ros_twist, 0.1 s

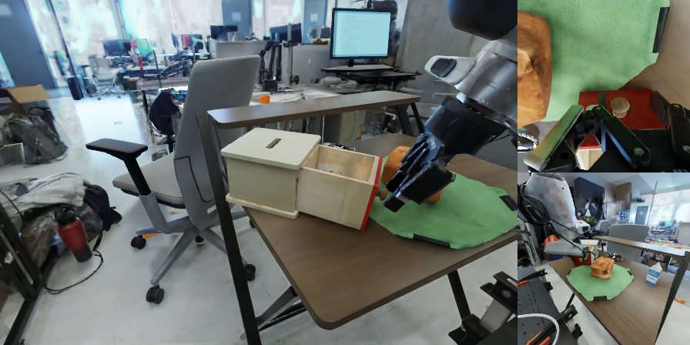R 517 125 52, 31 28 -91, -67 74 0, 58. Camera 265 454 281, 84 -31 -46, -36 -93 -2

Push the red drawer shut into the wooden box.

twist: {linear: {x: 0.003, y: -0.002, z: 0.001}, angular: {x: 0.00, y: 0.00, z: 0.00}}
gripper: {position: 0.057}
